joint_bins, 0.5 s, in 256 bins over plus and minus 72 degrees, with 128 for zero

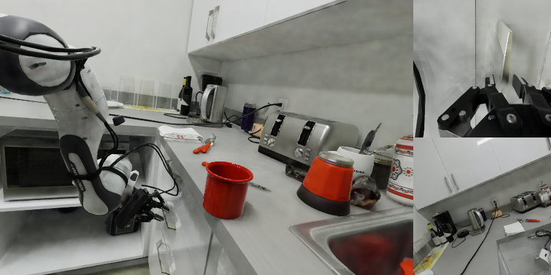R joints 3 82 0 -67 -108 137 55, 751 -66 -270, 58 -62 -53, -38 38 -85, 35. Camera 128 -400 222, 92 31 -23, 35 -92 16

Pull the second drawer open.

128 128 127 128 129 129 128 1
